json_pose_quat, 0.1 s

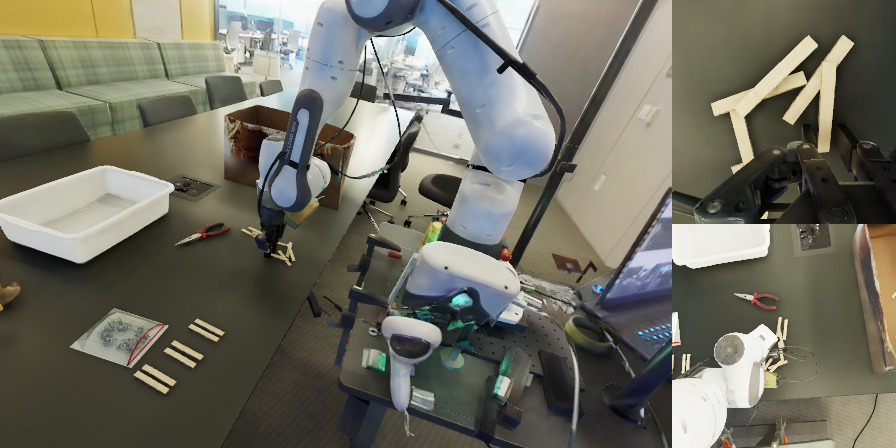R 481 -18 13, 0 0 -100, -2 100 0, 21. Camera 89 662 599, 25 -82 -51, -91 -38 16
{"arm": {"position": [0.481, -0.018, 0.013], "rotation": [0.000, -0.011, 1.000, 0.002], "gripper": 0.021}}

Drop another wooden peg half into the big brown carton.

{"arm": {"position": [0.480, -0.018, 0.013], "rotation": [0.000, -0.011, 1.000, 0.001], "gripper": 0.000}}
